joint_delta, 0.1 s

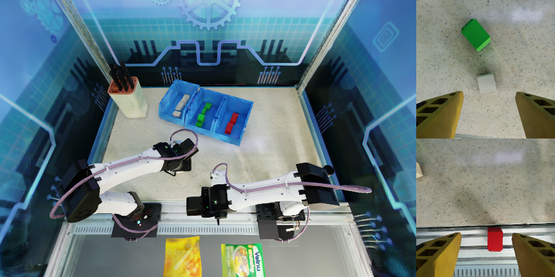R joints 93 93 64 -62 25 96, 59 -29 102, 42 1 -91, -5 -100 -4, 67. L joints -51 79 48 -49 -16 -52, 192 136 82, 32 5 -95, 4 -100 -4, 64. Camera -113 2 847, 50 0 -87, 0 -100 0

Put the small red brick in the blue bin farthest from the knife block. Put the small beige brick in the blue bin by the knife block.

R567535472508479575501 L443501460518435308501
